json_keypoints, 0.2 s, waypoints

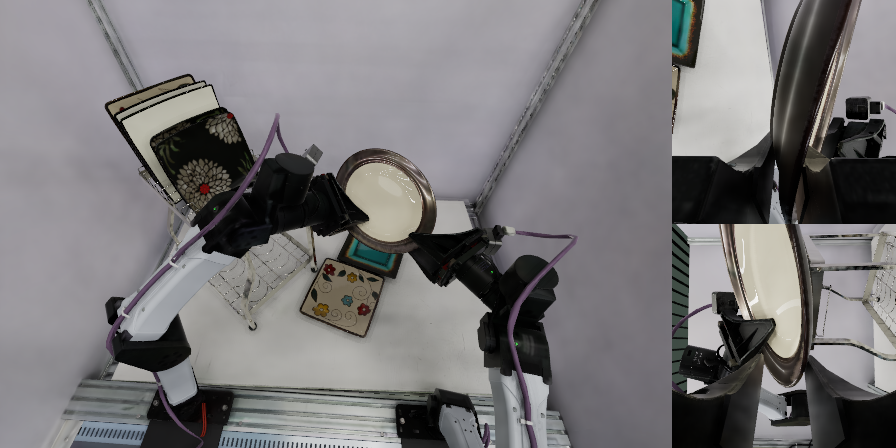R 240 -193 422, 78 63 0, 0 -1 -100, 34. L 282 -81 438, 63 -66 -42, -11 -61 78, 14. Camera -99 -57 874, 64 3 -77, 6 -100 1
{"right": {"points": [146.7, -267.8, 422.6, 240.1, -192.4, 449.2, 240.1, -192.7, 395.3]}, "left": {"points": [206.5, -2.6, 488.8, 279.8, -91.8, 451.8, 283.7, -70.9, 425.0]}}

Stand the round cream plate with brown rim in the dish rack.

{"right": {"points": [132.5, -298.3, 416.3, 225.3, -219.9, 437.3, 221.7, -220.8, 381.2]}, "left": {"points": [206.4, 19.5, 516.6, 286.2, -64.8, 484.5, 289.9, -52.9, 468.8]}}
